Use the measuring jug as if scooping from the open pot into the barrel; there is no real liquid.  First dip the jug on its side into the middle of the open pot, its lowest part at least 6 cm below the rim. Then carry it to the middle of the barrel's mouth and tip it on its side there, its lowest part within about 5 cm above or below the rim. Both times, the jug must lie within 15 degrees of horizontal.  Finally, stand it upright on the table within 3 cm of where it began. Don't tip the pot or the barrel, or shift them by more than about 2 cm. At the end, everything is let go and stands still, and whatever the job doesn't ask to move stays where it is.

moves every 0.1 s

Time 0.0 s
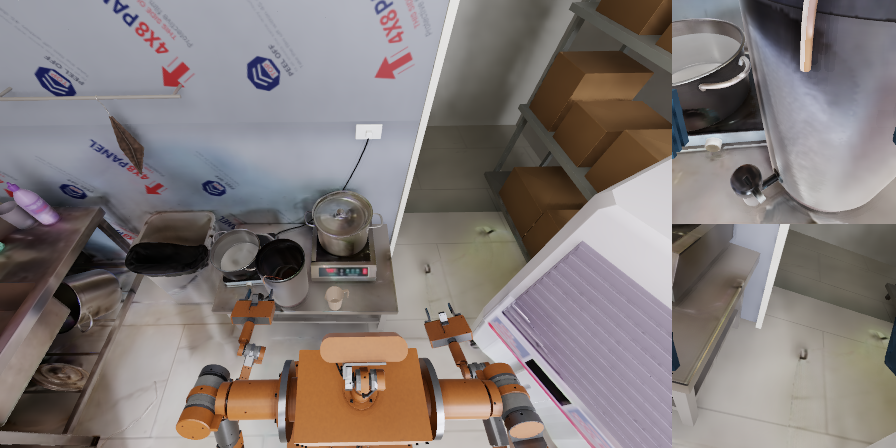C551 R604803377500538592595472512089e624780233 L412799398502538592600502497088e407792252

L512506494498501501500e501499495
R498501500 L538520479495504502500e504495483
R497501500 L556525467493506502500e507493474
L545519471495505501500e506493478
L520509486498502500500e503496489
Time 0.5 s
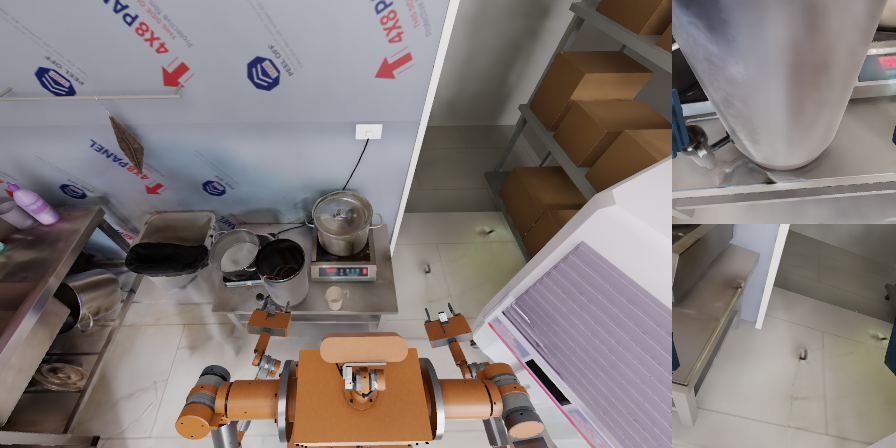C551 R604803377500538592595472512089e624780233 L430807387507545589599504490088e409791246

L503504496
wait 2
L499502499
L499502499
hold
L508506503499501499500e500502505
L532520510495503497500e505508519
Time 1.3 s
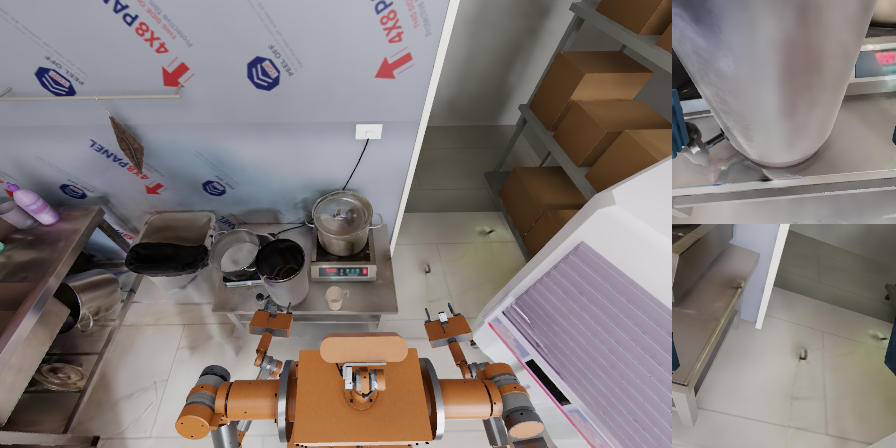C551 R604803377500538592595472512089e624780233 L434810387508547588599503489088e410791248

L561534517491506496500e512513537
L586539521490509496500e518515551
L598537521489510499500e521513561
L600530519490511503500e522510568
L588521515493510506500e521504566
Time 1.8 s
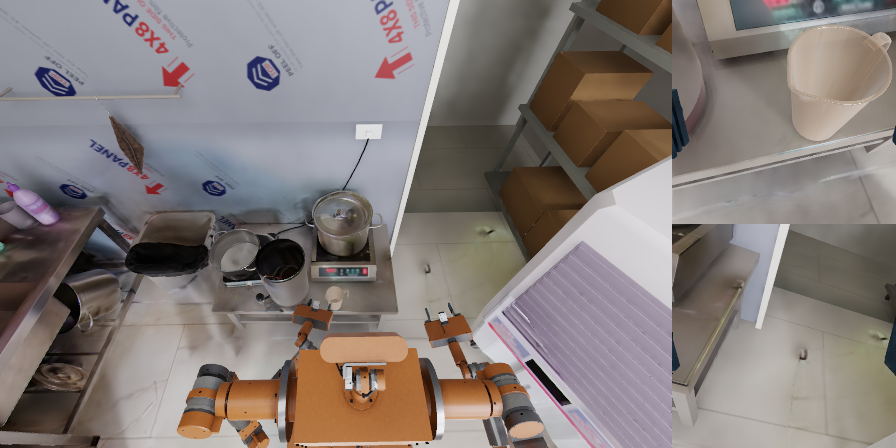C551 R604803377500538592595472512089e624780233 L481830395522564574596499473088e419797275

L573512513497509508500e519499558
L550506511499507508500e515497546
L528502507500504505500e509497528
L511500502e504499510
L502499501
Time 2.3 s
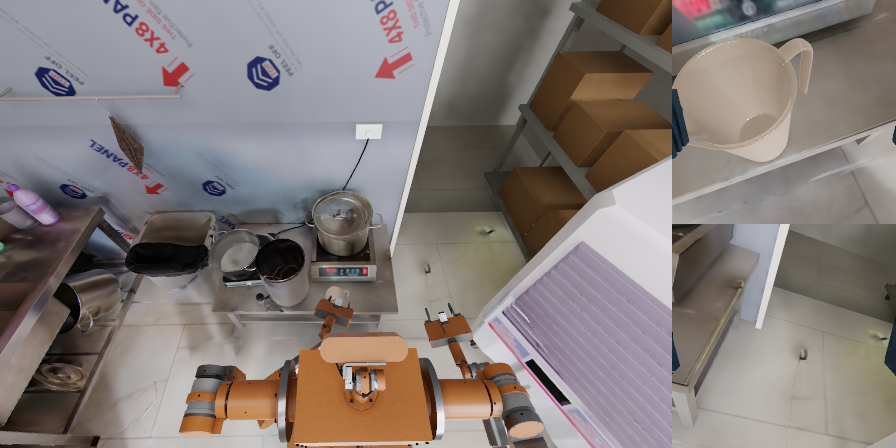C551 R604803377500538592595472512089e624780233 L500832398522567571593507465088e426796293

hold
hold
hold
L501504504497500501460
L503507509495499502460
L503508511495499502460
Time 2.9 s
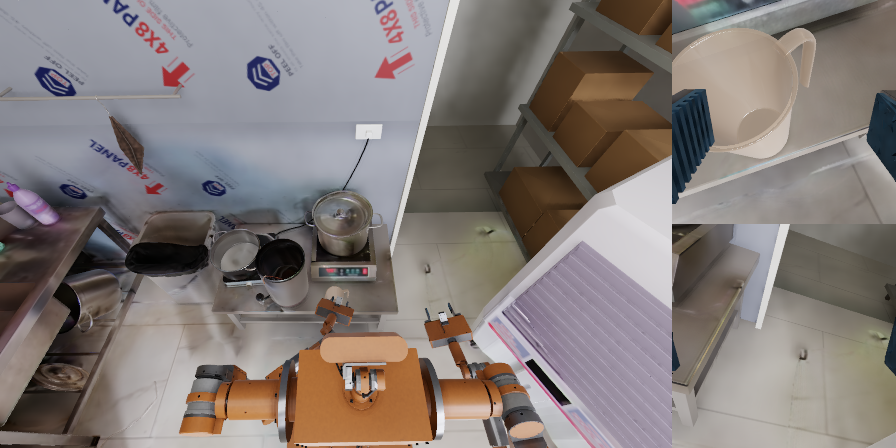C551 R604803377500538592595472512089e624780233 L500835400520571568594507466060e428796296

L503507511495499502460
L502506509496500501472e515496507
L503506508498500500485e512497503
L503508507498499501495
L501508507
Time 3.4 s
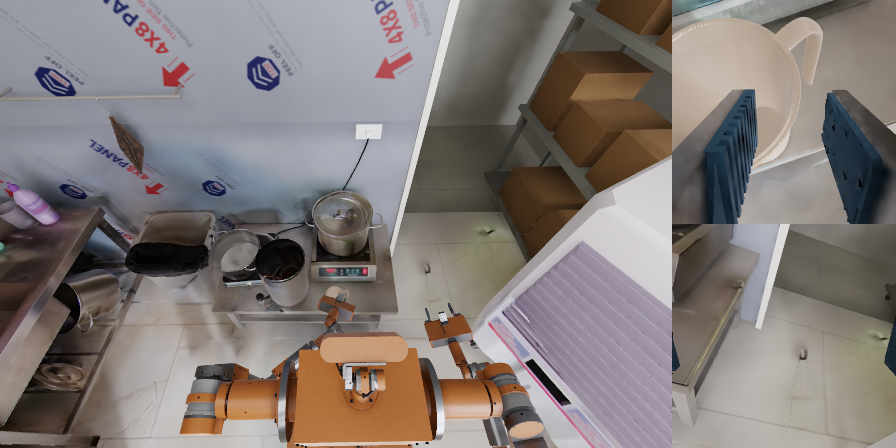C551 R604803377500538592595472512089e624780233 L501839404517575564594508466027e434794301

L501507507
L501507506499500500500
L501506505
L501504504499500500500
L501504503
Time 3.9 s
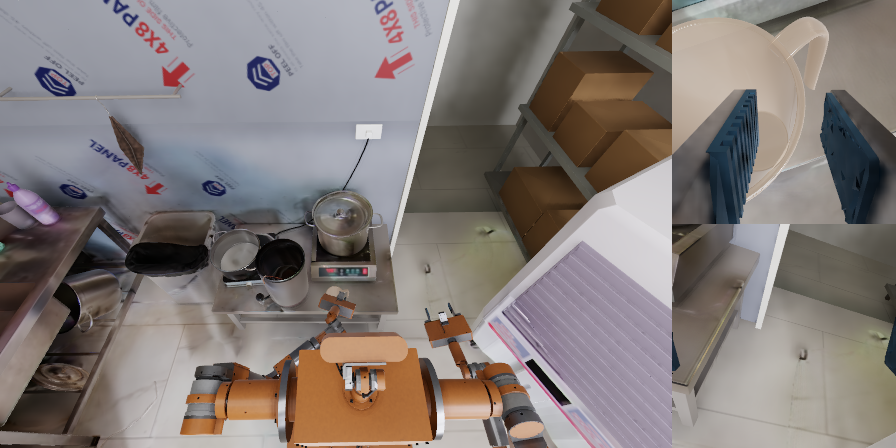C551 R604803377500538592595472512089e624780233 L502842407517576562594507466026e435793304

L501504504
L501504504
L501504503
L501504502
L500503502
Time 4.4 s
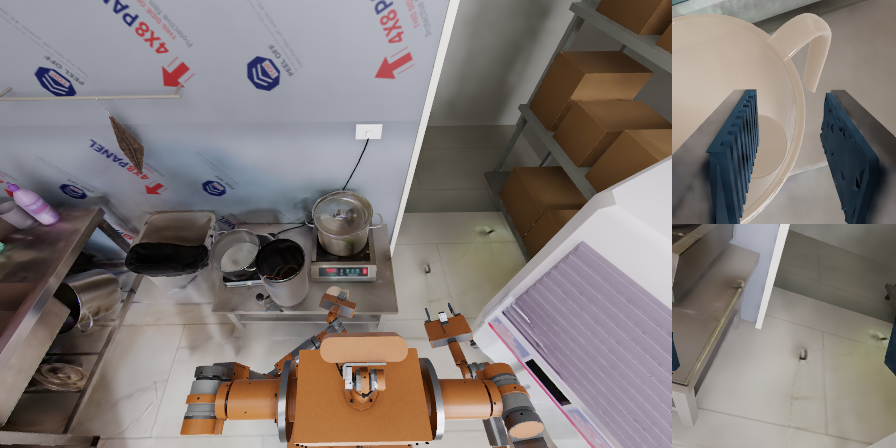C551 R604803377500538592595472512089e624780233 L503844408517576562594507466026e436792305

L500503503
L500504503
L501503503
L501503503
L501503503
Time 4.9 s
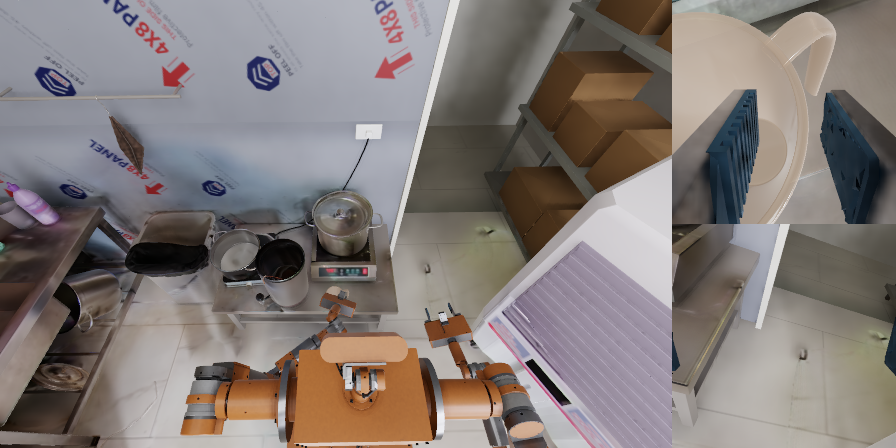C551 R604803377500538592595472512089e624780233 L503846410517576562594507466026e436792306

L500504502
L500504502
L500503502
hold
hold
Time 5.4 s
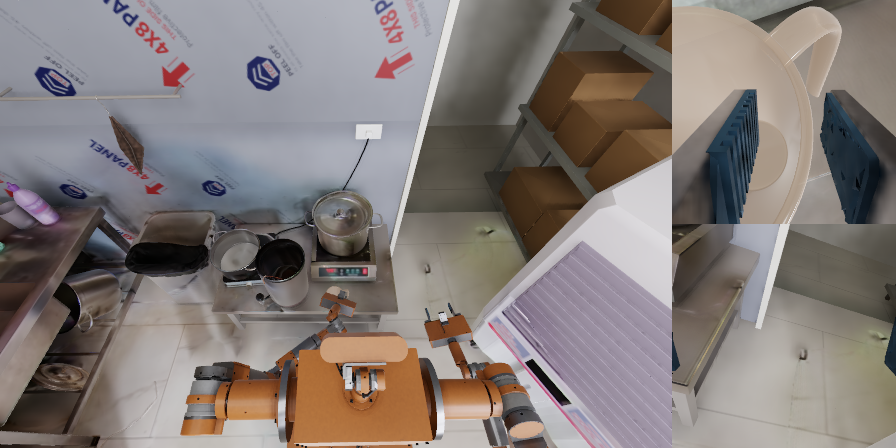C551 R604803377500538592595472512089e624780233 L503847411517576562594507466026e436792307

hold
hold
L500499500499500501473
L501500500499500501473
L501500501500500500484
L500500500500500500493
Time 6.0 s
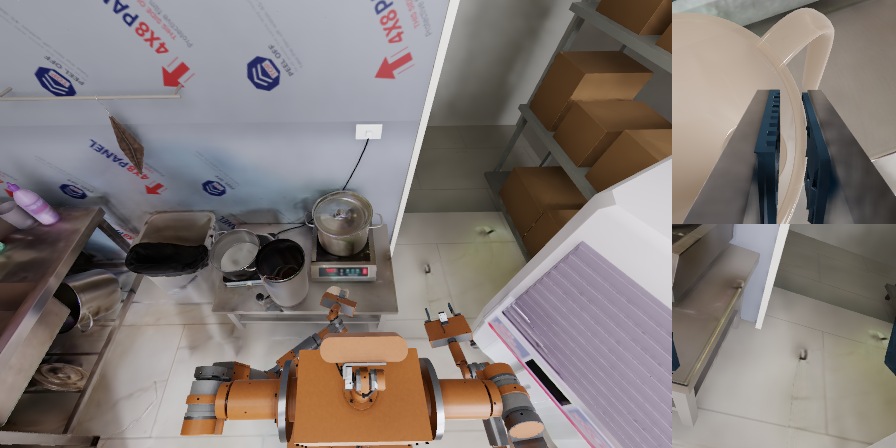C551 R604803377500538592595472512089e624780233 L503847411517577562594507466008e437792308

L499500500500500500492
L500500500500500500492
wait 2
L500497500
L500493500
L500494497500507500492
L499496495500514500492
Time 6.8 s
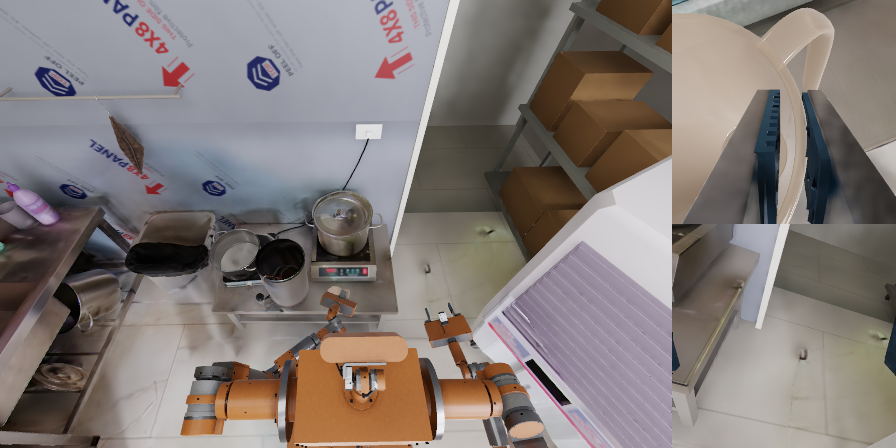C551 R604803377500538592595472512089e624780233 L504845409522577560591507459008e434792308

L497498497500510500492
L497500498500509500493
L499500496500513500493
L497500498501510501492
L496500499501509501492
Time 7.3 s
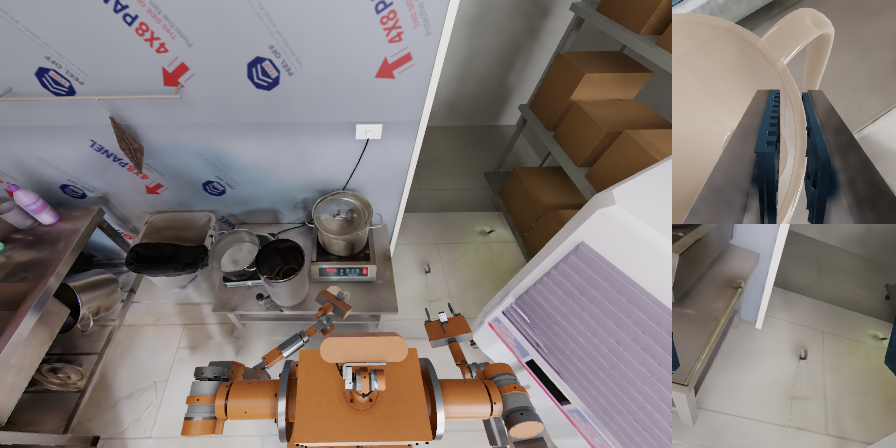C551 R604803377500538592595472512089e624780233 L503845407533577555581507442008e422792312

L498500496500511500492
L497499497500511500492e483498505
L496500499501510501493e487498504
L498502498501509500492
L497503498500509500492
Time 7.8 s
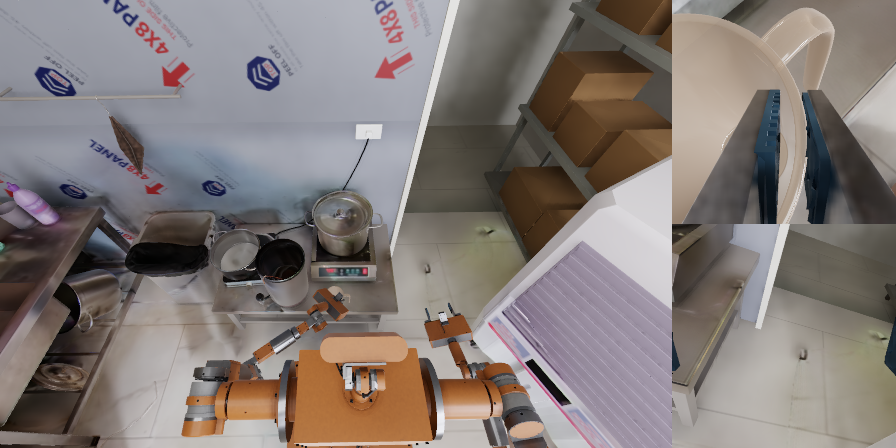C551 R604803377500538592595472512089e624780233 L502846405543577547568507427008e413791316

L497502498500507500493
L498502500501503500492
L499504500e506503494
L500504500e509504493
L500504500
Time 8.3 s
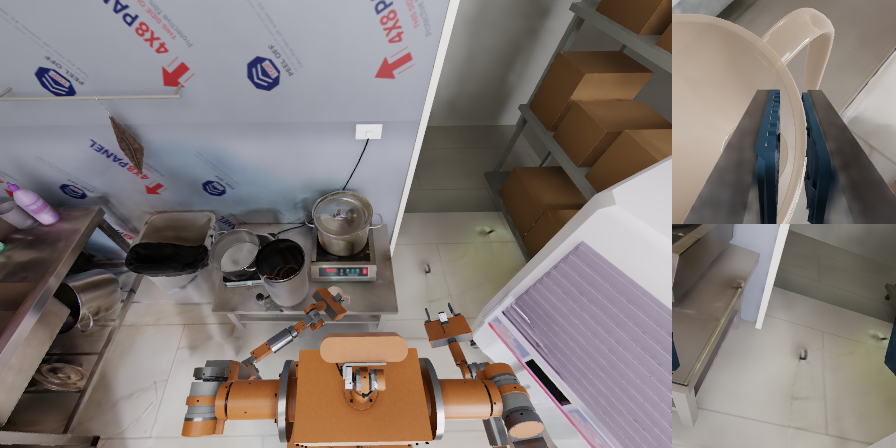C551 R604803377500538592595472512089e624780233 L501847406546576546564507424008e411791316

hold
hold
hold
hold
L500500500499500500518
